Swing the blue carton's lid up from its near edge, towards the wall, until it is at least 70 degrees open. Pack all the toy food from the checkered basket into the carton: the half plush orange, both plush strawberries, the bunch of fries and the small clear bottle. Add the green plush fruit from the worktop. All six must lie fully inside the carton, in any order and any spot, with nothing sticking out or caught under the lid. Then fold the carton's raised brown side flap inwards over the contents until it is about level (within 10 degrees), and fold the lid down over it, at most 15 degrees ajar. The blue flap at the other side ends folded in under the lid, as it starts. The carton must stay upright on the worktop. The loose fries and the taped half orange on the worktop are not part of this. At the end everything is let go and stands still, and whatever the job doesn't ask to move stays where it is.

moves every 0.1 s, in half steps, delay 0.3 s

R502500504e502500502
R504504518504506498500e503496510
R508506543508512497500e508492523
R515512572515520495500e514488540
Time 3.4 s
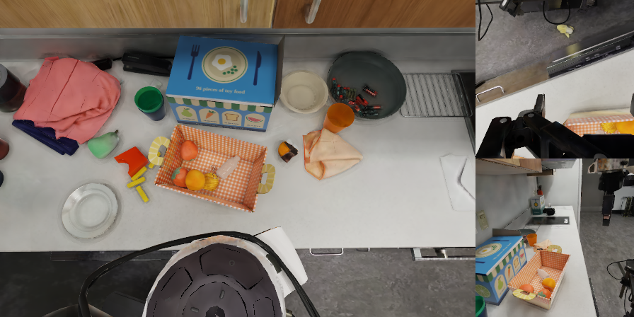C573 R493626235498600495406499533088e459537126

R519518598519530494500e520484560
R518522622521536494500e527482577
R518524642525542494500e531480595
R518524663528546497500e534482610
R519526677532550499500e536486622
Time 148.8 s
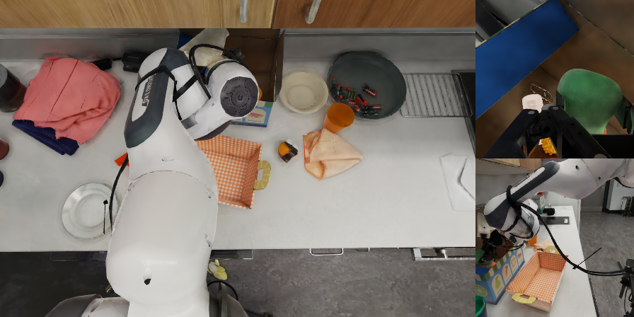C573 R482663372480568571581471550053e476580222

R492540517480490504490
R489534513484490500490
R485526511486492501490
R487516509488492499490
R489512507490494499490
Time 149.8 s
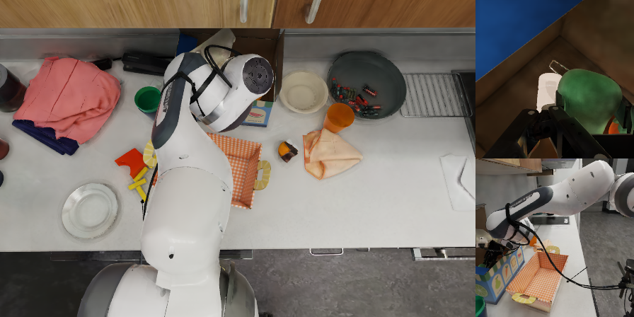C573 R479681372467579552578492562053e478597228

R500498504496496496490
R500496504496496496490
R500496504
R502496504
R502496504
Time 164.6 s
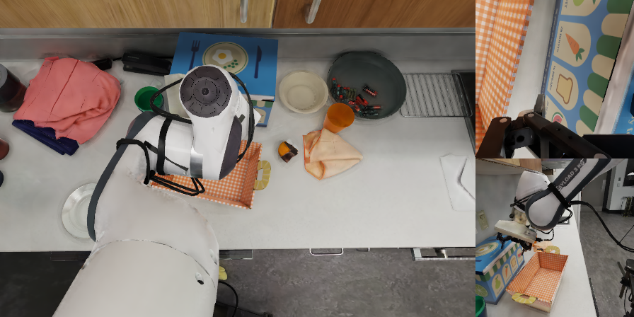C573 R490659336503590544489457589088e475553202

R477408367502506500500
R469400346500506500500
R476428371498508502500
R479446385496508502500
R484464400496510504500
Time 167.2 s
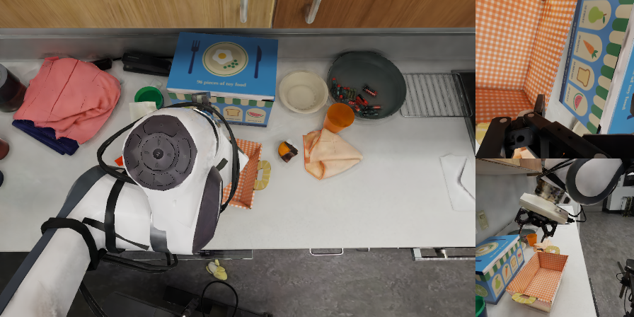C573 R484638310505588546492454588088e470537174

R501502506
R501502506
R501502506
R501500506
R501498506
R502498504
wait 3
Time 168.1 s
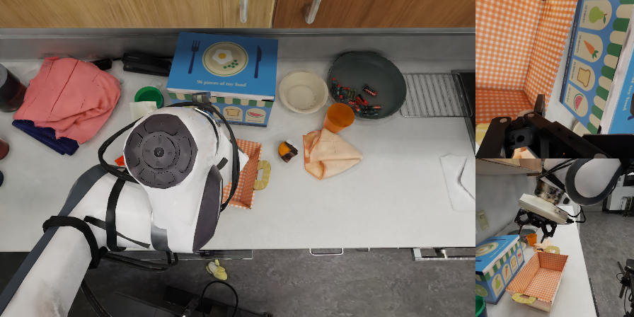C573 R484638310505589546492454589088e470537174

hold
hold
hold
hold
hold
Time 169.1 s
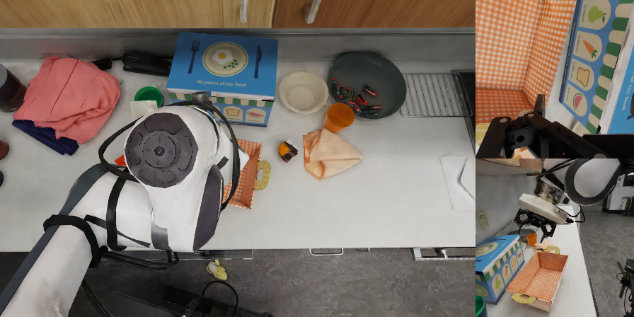C573 R484638310505588546492454588088e470537174

hold
hold
hold
hold
hold
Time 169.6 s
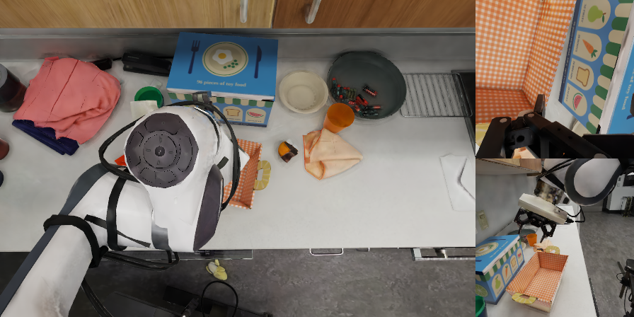C573 R484638311505588546492454588088e470537174

done
